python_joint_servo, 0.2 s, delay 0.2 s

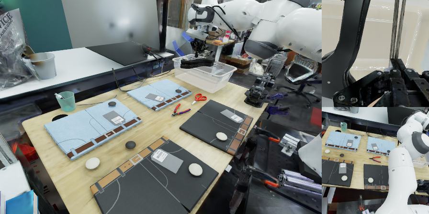R joints -4 77 -74 -51 69 104 44, 684 -462 190, 8 -15 -99, 99 -14 10, 5. Camera 308 608 481, 42 -71 -56, -83 -55 7
arm.servo_j([-0.064, 1.342, -1.289, -0.883, 1.200, 1.814, 0.776])
arm.gripper.move(0.005)

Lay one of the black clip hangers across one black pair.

arm.servo_j([0.120, 1.253, -1.353, -1.107, 1.183, 1.792, 0.736])
arm.gripper.move(0.000)
